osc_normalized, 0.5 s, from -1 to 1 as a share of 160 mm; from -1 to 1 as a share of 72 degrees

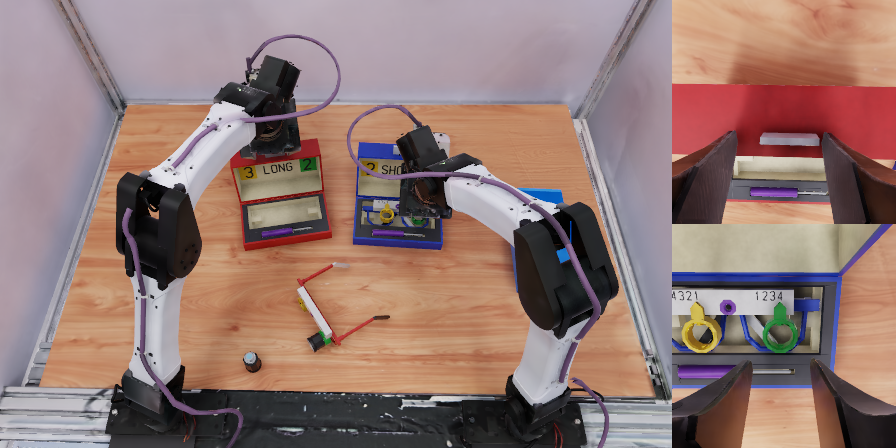R 387 -150 78, 52 -4 -85, -5 -100 1, 44. L 484 154 145, 56 13 -82, 18 -98 -3, 62. Camera -184 -10 942, 53 3 -85, 3 -100 -2

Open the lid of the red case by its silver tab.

[0.000, 0.000, 0.000, 0.000, 0.000, 0.000, 0.01, -0.003, -0.002, 0.001, 0.001, 0.003, -0.004, -0.36]
